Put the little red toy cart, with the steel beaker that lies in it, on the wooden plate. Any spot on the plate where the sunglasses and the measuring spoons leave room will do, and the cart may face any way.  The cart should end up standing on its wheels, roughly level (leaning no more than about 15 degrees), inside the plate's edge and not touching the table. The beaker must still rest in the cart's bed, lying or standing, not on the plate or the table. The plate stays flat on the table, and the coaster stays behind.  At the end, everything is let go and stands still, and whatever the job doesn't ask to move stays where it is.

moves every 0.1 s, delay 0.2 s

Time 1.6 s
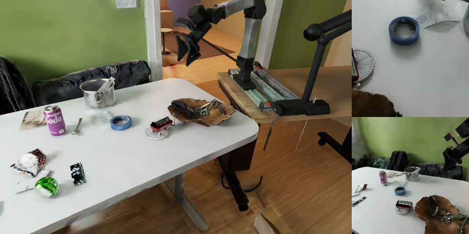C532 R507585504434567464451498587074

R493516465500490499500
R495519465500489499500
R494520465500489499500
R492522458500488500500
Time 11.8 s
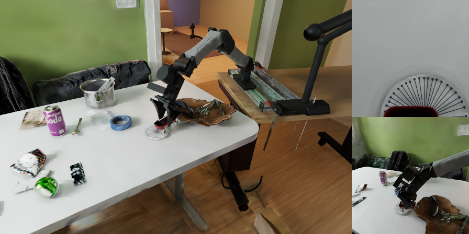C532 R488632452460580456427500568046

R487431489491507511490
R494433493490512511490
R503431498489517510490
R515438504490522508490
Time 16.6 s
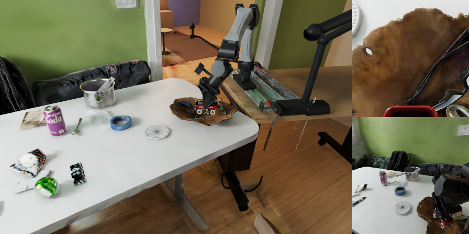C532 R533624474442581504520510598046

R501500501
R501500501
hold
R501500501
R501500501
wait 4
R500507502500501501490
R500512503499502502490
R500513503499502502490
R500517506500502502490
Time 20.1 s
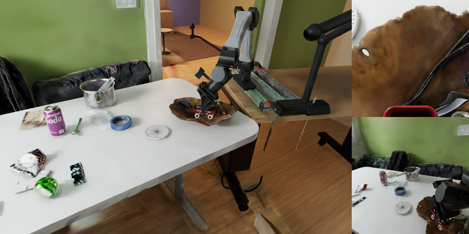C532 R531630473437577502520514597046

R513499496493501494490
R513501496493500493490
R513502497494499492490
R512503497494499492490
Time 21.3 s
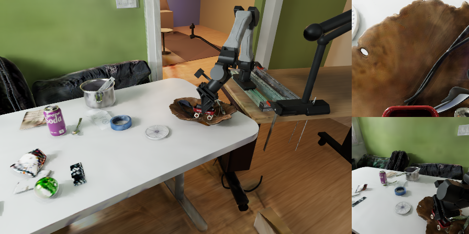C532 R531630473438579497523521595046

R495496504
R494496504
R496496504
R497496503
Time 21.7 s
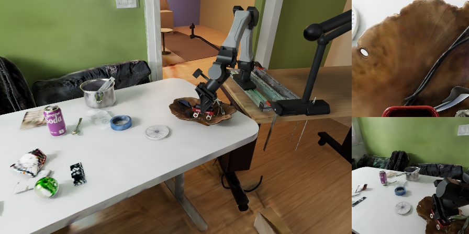C532 R530630473440580496523522595046

R498496503
R498496503
R498496503
R498496503
R498496503
R498496503
R499493502500499498490
R500490501500498496490
R502487501499497493490
R503483500498497489490
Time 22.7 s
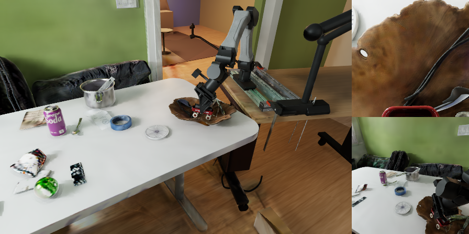C532 R529630473441580496522522595046

R506483499497497487490
R509484498497497487490
R511486495497497489490
R511489493497497491490
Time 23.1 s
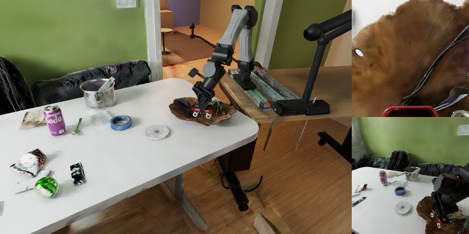C532 R530629474449586495524520595046

R508490493497498494490
R505490493497498497490
R501488493497499499490
R498486491496499501490
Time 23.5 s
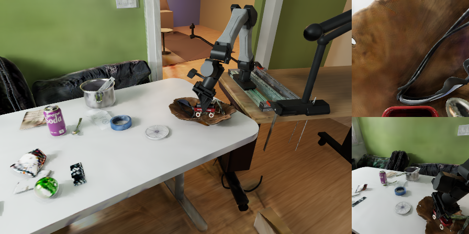C532 R533630475457590494524518595046

R497486491496499501490
R497486491496499501490
R497486492496499501490
R496487493497500502490
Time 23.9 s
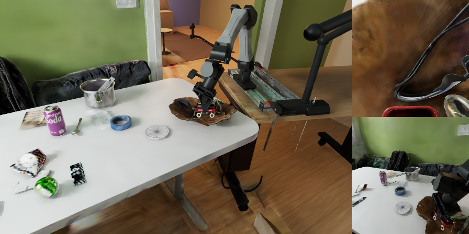C532 R533629475457590494524518595046

R496489494497500502490
R497491496
R498493498
R499494498
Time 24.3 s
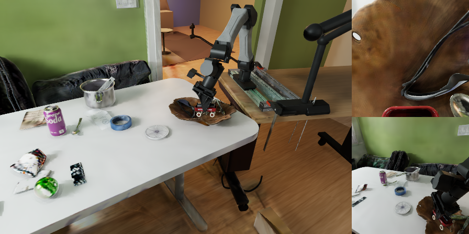C532 R533628473457590492524520595046

R499495499
R499497499
hold
hold
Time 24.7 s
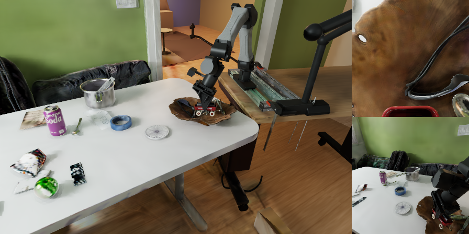C532 R533626473456590491524521595046

hold
R501506499
R502511498500500499490
R502514498
R503518499
R504520501
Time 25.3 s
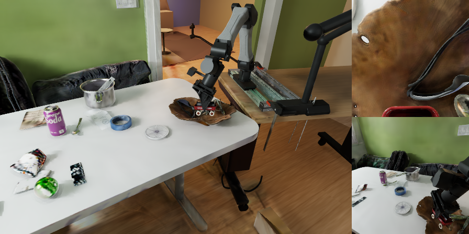C532 R532626472456589490524522595046

R504521503502500497490
R504521505503500496490
R503521506503500496490
R500520508504500496490
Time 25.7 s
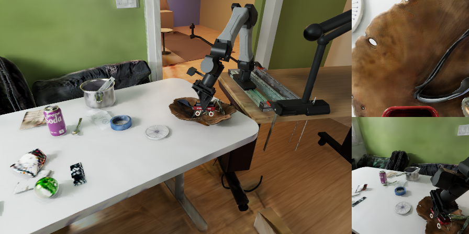C532 R531626471455588488523525594046

R498519508504500497490
R496517508504500497490
R495515507503500497490
R495513506503499497490
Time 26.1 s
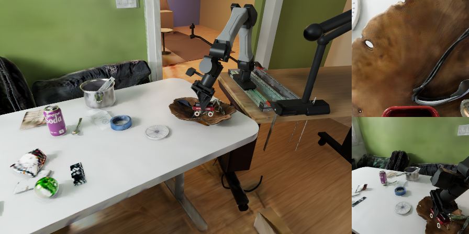C532 R530627472455589489524524594046

R494512505503499498490
R497512503503499498490
R500513502503499498490
R501514502503499498490
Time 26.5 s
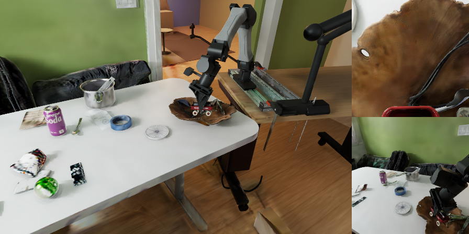C532 R528626473455589489525524594046

R501514502503499498490
R501514502503499498490
R501514502503499498490
R501512502503499498490
R500507501
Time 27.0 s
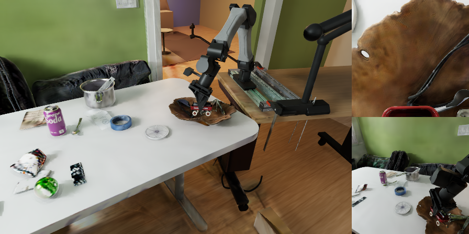C532 R528627473456589490524523594046

R501505501
R501505502
R501504502
R501504503
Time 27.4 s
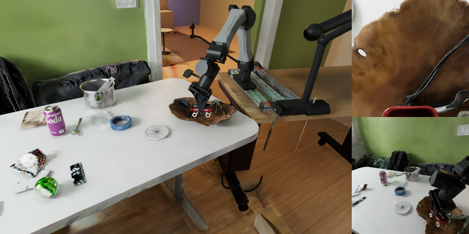C532 R528629473457590490524522595046

R502504503
R502504503
R502504503
R502504503
R502499502
R503494502
R507490501501500501490
R511487500501499502490
R516486499502498502490
R520486499502498502490
R521485498
R517484499
R513483500
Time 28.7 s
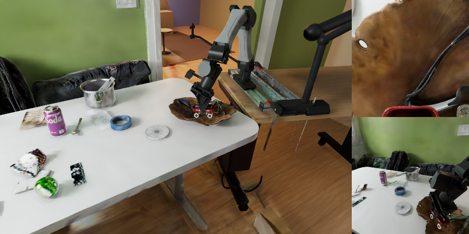C532 R532629472457590492521519596046

R510481500498501503490
R510480499498501504490
R510480498497501504490
R511480497497501504490
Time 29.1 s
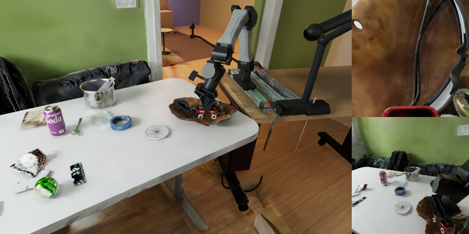C532 R536630473458590493521517596046

R507480498497501504490
R503478497496501504490
R501478497496501504490
R500478498496501504490
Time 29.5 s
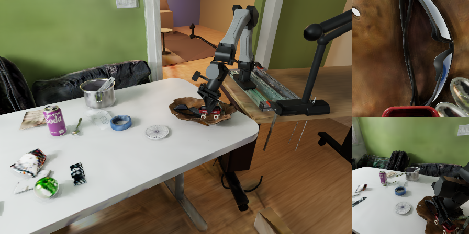C532 R538630472458590494520516597046

R500479498496501504490
R500479498496501504490
R500480497496501504490
R500486497497501503490
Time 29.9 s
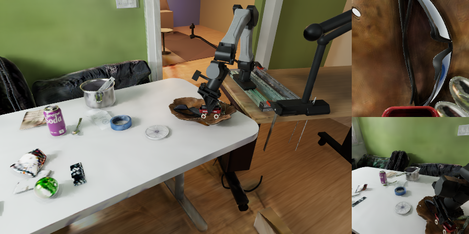C532 R538628473457590493520517596046

R500495499
R501502501
R501504502
R500503501
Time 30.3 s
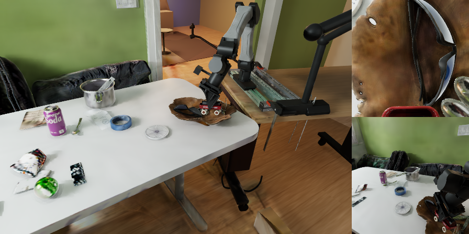C532 R538624472454588491520521596046

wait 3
R500497499
R500492499502500500490
R500484500
R499476498503499500490
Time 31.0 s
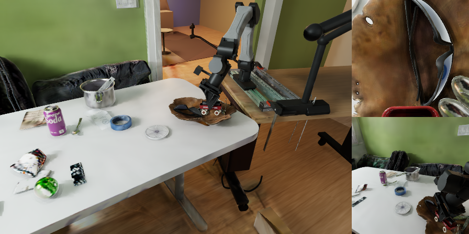C532 R539625472455589492521519596046

R494467500503499501490
R491461505503498501490
R484467518504498501490
R479475530504498501490
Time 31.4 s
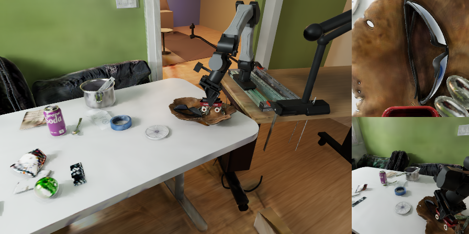C532 R538620472455589495521516596046

R473481537504498501490
R472487538504497501490
R475492537504495500490
R478497535504494499490
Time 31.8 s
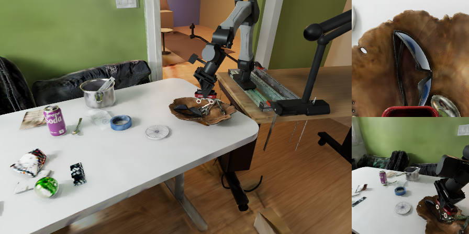C532 R530613482454589499522513597046

R477497533502494500490
R475496532501494500490
R474495530500494501490
R472493529500494502490
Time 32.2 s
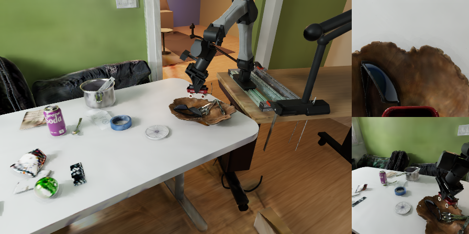C532 R523614495456589504521507597046

R472494529500494502490
R473494528500493502490
R473495529500493502490
R472495530500493502490
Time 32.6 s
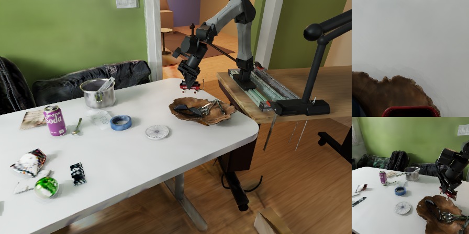C532 R514614506455589506521504598046

R472495529500494502490
R470496529500494502490
R469497529500493502490
R467498527500493502490
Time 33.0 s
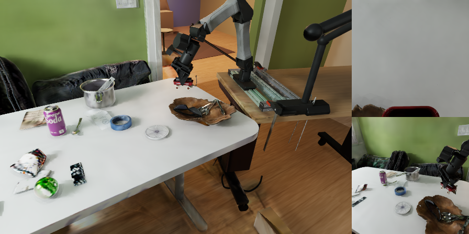C532 R507613518455589507519502598046

R465505525501493503490
R465512524501494503490
R468515521501494502490
R473524514500494502490
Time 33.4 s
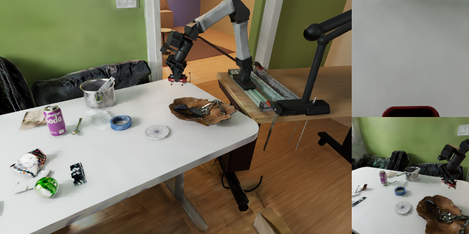C532 R500614528455589508518501598046

R476528507499495503490
R481523500498495504490
R487525498498496503490
R492526499498497501490
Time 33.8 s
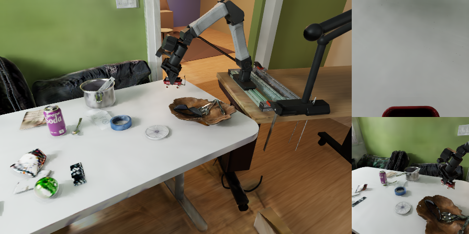C532 R494622534454588509516499599046

R492526500498497501490
R493521501
R494518500
R494515499
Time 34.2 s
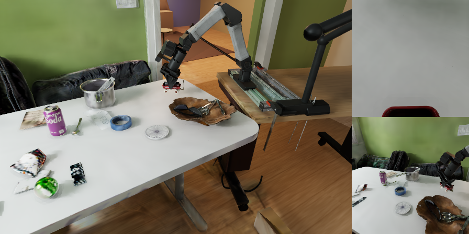C532 R493628534454588507514500599046

R494516499
R496517499
R497516500
R497515500
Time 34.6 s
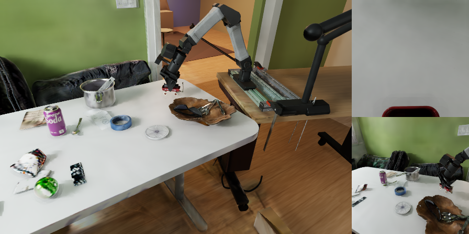C532 R492631534453588507514500599046

R497515500
R497514500
R498512500
R498510500
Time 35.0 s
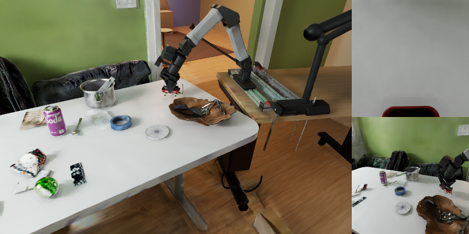C532 R492633534452588507514500599046

R498508500
R498508500
R499507501
R500505500
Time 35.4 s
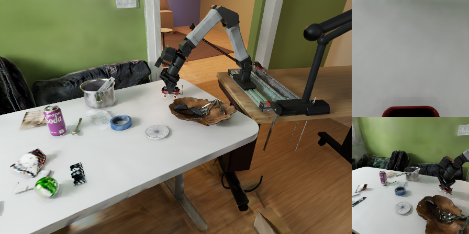C532 R492635534452588506514500599046

R500502500
hold
R501502500
R501502500
